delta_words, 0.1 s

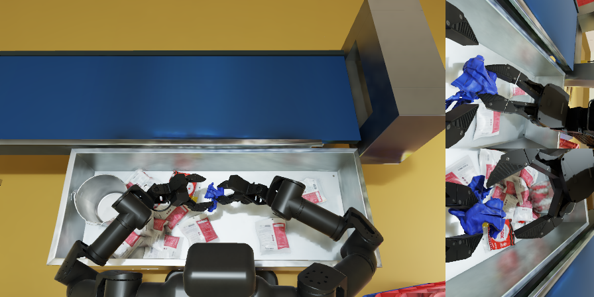R -26 1244 385, -68 71 20, 29 0 96, 39. L -65 1220 383, 78 58 26, 31 1 -95, 95. Camera 1510, -1 90 43, 100 1 0

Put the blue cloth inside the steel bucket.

R right 0 close 39 L close 4
